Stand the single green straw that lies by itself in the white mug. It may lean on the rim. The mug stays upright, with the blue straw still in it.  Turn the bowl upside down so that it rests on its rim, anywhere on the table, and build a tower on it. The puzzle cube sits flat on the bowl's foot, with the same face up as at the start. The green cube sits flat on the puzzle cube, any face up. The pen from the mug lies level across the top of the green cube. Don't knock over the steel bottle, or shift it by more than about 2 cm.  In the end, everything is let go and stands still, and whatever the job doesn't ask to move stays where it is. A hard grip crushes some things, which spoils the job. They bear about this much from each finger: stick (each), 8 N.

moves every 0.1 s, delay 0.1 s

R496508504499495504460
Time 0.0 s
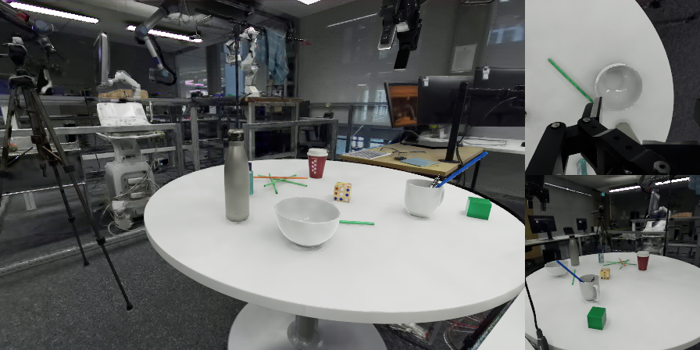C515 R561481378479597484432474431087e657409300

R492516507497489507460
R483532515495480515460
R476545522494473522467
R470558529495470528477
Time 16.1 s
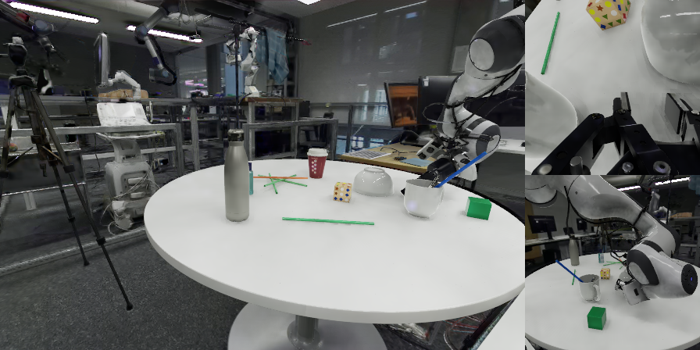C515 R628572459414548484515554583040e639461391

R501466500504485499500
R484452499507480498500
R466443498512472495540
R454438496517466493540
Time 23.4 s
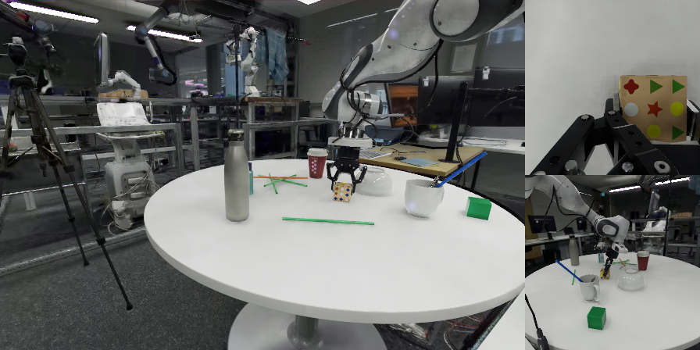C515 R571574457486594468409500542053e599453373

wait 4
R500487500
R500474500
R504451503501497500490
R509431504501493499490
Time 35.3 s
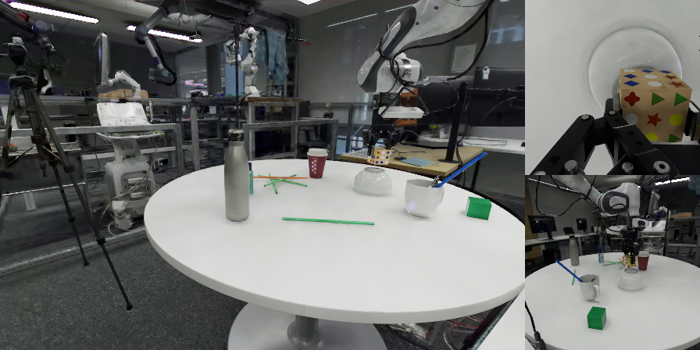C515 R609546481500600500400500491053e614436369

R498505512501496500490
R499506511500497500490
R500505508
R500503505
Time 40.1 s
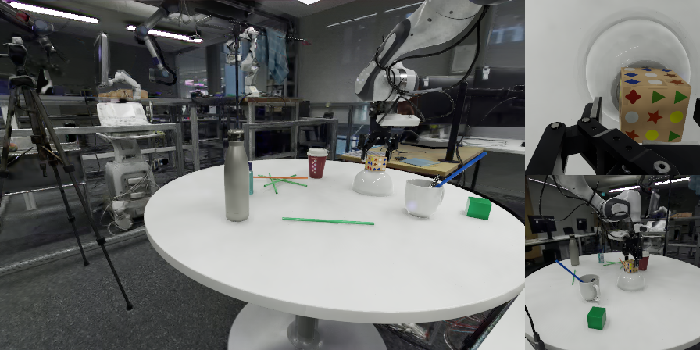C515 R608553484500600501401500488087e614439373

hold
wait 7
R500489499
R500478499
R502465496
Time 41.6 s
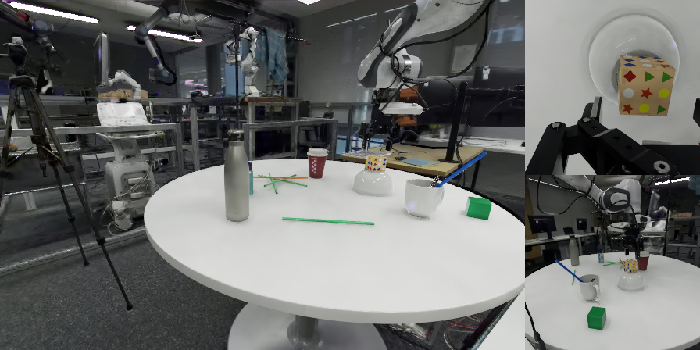C515 R609542484499600503401499484087e616434368

R551495437497478498500
R558496430499475499500
R559495427500473499500
R559494425500472500500
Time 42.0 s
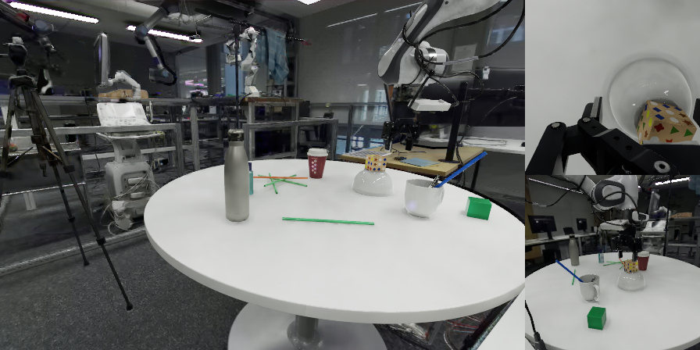C515 R626541467501600500408501461087e624423359

R557494425501472501500
R557497427501472501500
R557501429502472501500
R554509434502473501500
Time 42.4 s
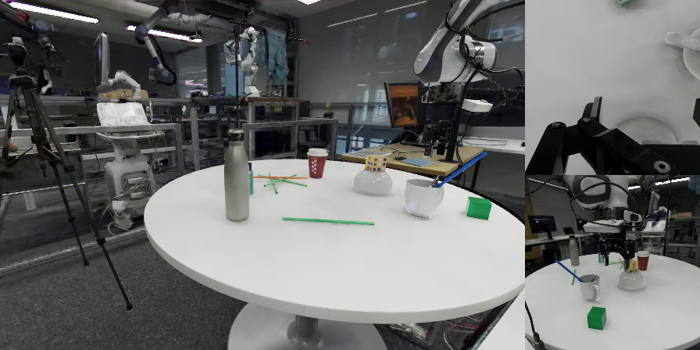C515 R644542446501600498422500437087e635414347

R551517439502474501500
R542523451502479500500
R535526462502482500500
R525522476502487499500
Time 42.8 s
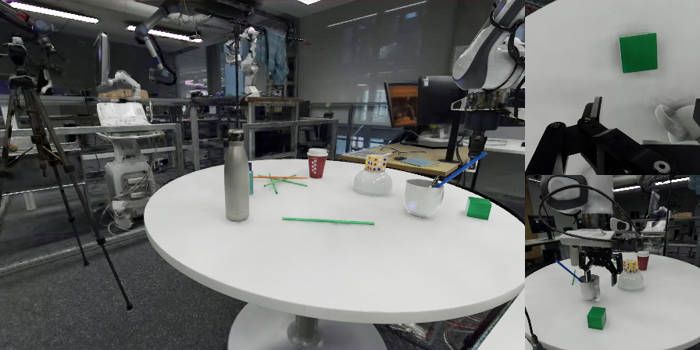C515 R657549428499600498439498421087e643410339

R519516487502491499500
R512508497503495499500
R509502504503498499500
R508499507
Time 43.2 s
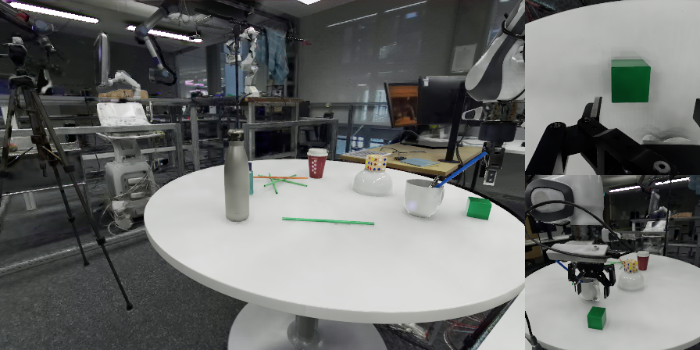C515 R660554423499600498445498417087e644410338

R508497508
R507497508
R507497508
R507497507
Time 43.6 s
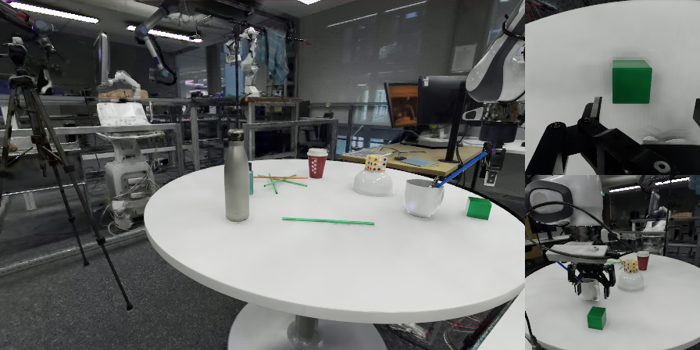C515 R661554423500600500445500416087e644410338

R505498506
R502498505
R500499504
R499500502
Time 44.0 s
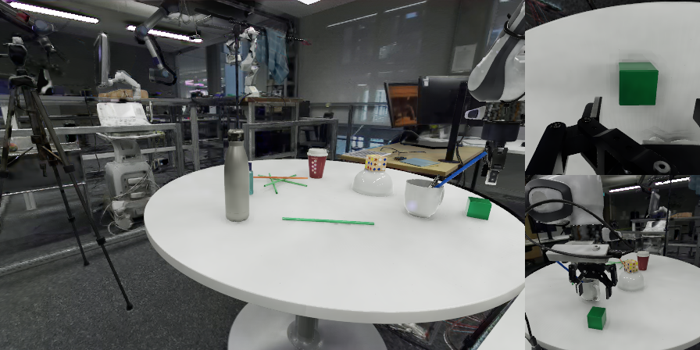C515 R662553424500600501445501417087e644410338

hold
hold
hold
hold
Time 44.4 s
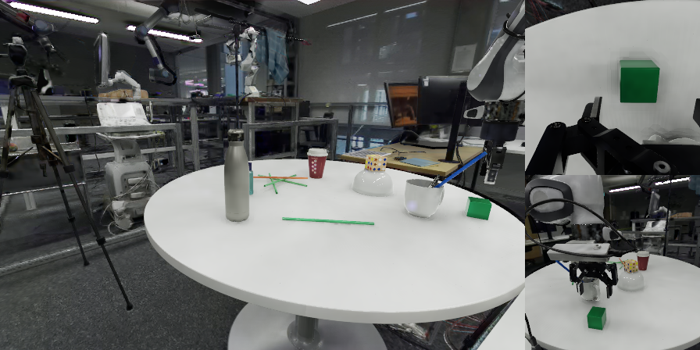C515 R662553425500600501445501416087e644410339

R500512500
R499522500499499500500
R500536500
R501548501499497498500
R503548501499498497500
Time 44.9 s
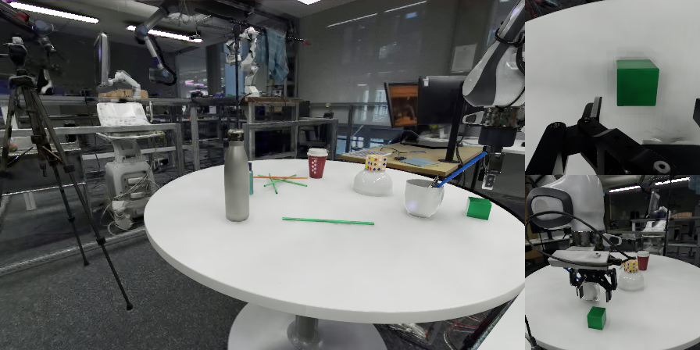C515 R660560424498600501445499416087e641413345

R504545502499498497500
R504535504500498498479
R505525505500498499479
R505514505501499499482
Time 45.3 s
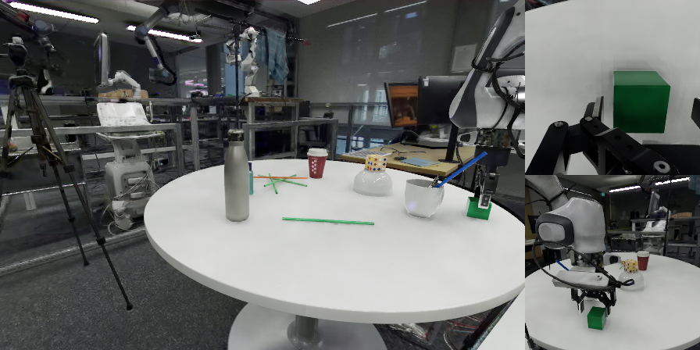C515 R660572423499600499446499416074e636418355

R504505505501499499492
R503500505
R501498504
R501498503
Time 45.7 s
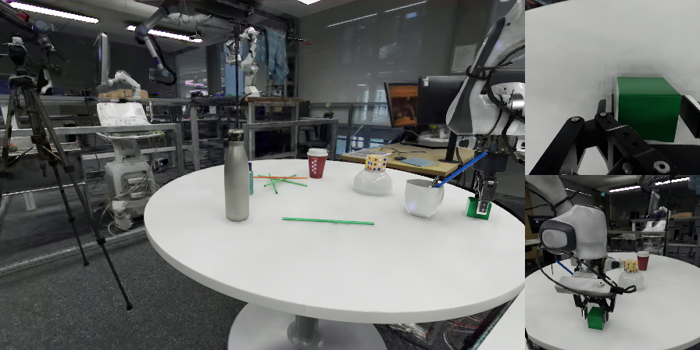C515 R661574424500600498447499415066e636420358

R501498502
R501498502
hold
hold
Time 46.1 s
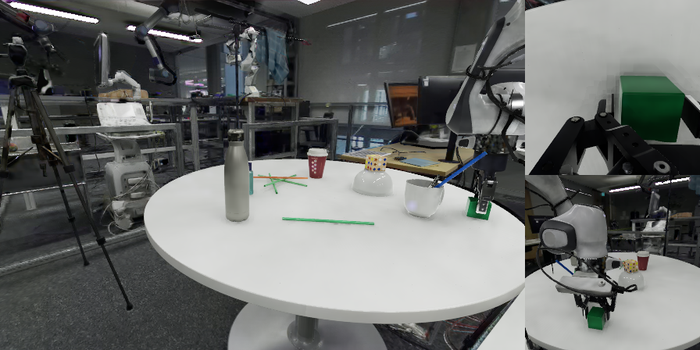C515 R661574424500600499447499415066e636420358

hold
hold
hold
R500499499500500500460
R500499499500500500460
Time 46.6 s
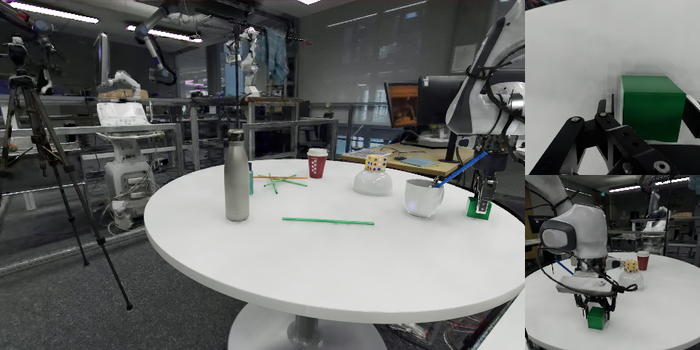C515 R661574424500600499447500415065e636420358

R500499499500500500460
R500499499500500500460
R500499499500500500460
R500499499500500500460
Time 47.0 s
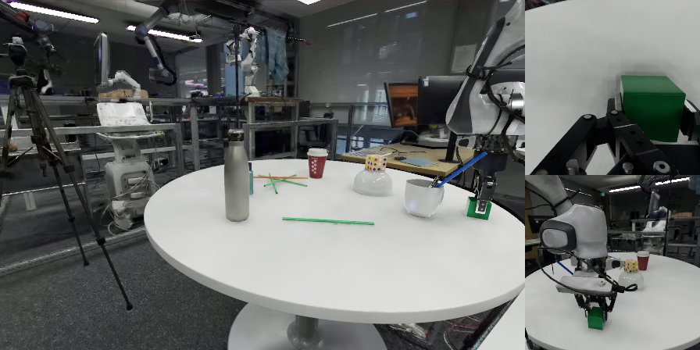C515 R661574424500600499447500415050e636420358

R500499499500500500460
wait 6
R500487499
R500476499
R496455502
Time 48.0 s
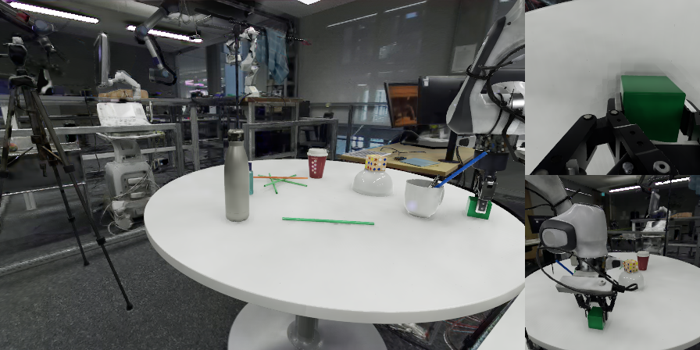C515 R662573425501600500448501415050e636419356

R489438503499499501490
R479423509499497502490
R473415514499496503490
R465417523499493502490
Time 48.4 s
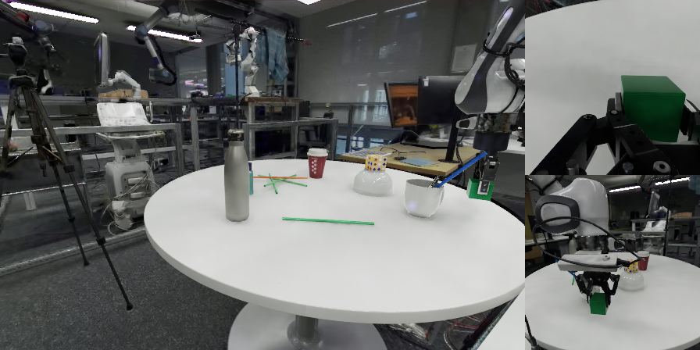C515 R661557428502600501451502413050e640413345

R462421532498491501490
R456436543498487500490
R451450552497485498490
R446471561497482497490
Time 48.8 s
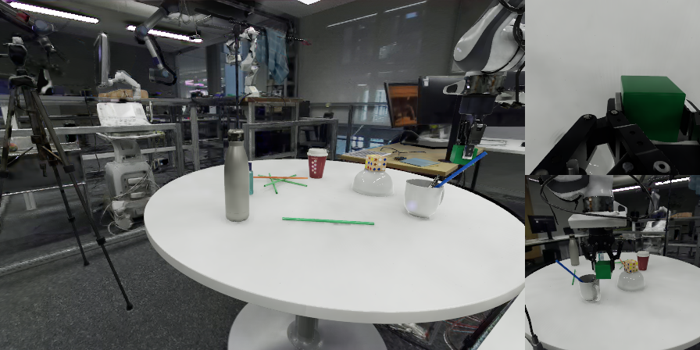C515 R647531439498600503463502407050e644409334

R442487567496479496490
R440503572496478496490
R439513575495478496490
R440521575495478496490
